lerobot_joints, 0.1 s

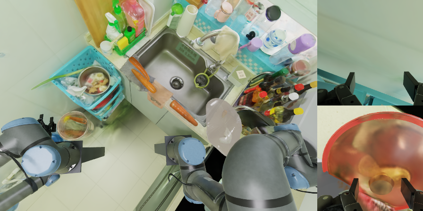R joints -175 -87 -124 -52 97 108, -57 -760 989, 13 -12 -99, 23 97 -9, 62. L joints 39 -179 -137 -34 36 60, 264 531 624, 99 6 -11, 8 35 93, 71. Camera 34 -57 1748, 25 -15 -96, -6 -99 14
{"right_j1.pos": -174.6, "right_j2.pos": -86.7, "right_j3.pos": -124.0, "right_j4.pos": -51.6, "right_j5.pos": 96.6, "right_j6.pos": 108.0, "right_grip.pos": 70, "left_j1.pos": 39.3, "left_j2.pos": -178.9, "left_j3.pos": -136.9, "left_j4.pos": -33.7, "left_j5.pos": 36.2, "left_j6.pos": 60.1, "left_grip.pos": 81}

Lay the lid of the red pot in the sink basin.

{"right_j1.pos": -174.6, "right_j2.pos": -87.0, "right_j3.pos": -124.4, "right_j4.pos": -51.1, "right_j5.pos": 96.6, "right_j6.pos": 108.0, "right_grip.pos": 70, "left_j1.pos": 39.3, "left_j2.pos": -178.9, "left_j3.pos": -136.9, "left_j4.pos": -33.7, "left_j5.pos": 36.2, "left_j6.pos": 60.1, "left_grip.pos": 80}
